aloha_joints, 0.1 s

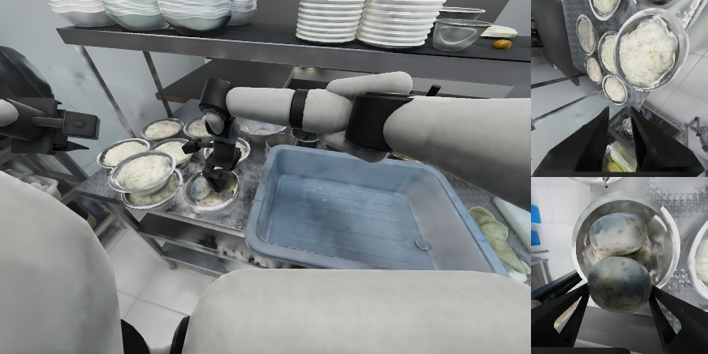R joints -71 -13 -67 -69 33 76 -45, 442 185 103, -12 17 -98, 97 -17 -15, 84. L joints -79 108 -77 -107 2 -12 -35, 412 471 259, 63 1 -78, -78 0 -63, 32. Torso joints 629. Base. Camera 64 60 506, 70 0 -72, 1 -100 1
[-1.370, 1.887, -1.344, -1.863, 0.036, -0.202, -0.607, 0.35, -1.237, -0.221, -1.176, -1.199, 0.582, 1.320, -0.781, 0.93, 0.629, 0.000, 0.000, 0.000]

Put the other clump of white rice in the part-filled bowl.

[-1.370, 1.887, -1.344, -1.863, 0.036, -0.202, -0.607, 0.36, -1.218, -0.231, -1.204, -1.163, 0.605, 1.281, -0.747, 0.92, 0.629, 0.000, 0.000, 0.000]
